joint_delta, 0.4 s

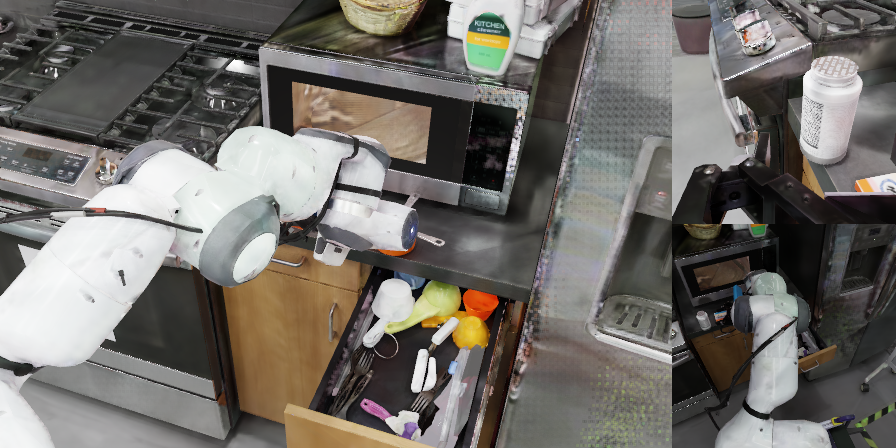R joints -20 57 10 -79 68 106 46, 723 90 76, 16 94 -29, 99 -17 0, 88. Camera -221 -540 981, 68 34 -65, 45 -89 0

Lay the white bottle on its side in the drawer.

R549539511540520554514501
